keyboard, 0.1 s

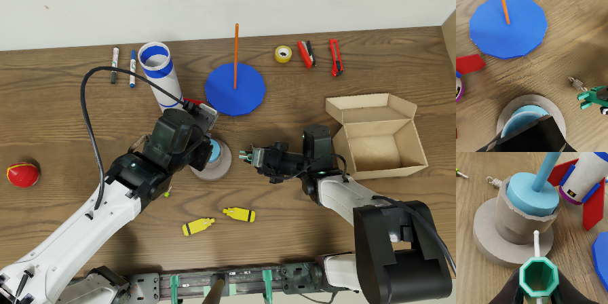R 53 735 253, -86 41 30, 13 -39 91, 17. L -57 644 273, 38 70 61, 85 0 -53, 12. Camera 835, 0 94 34, 100 0 0

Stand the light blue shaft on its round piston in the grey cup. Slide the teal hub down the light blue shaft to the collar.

R> x17 L> x12
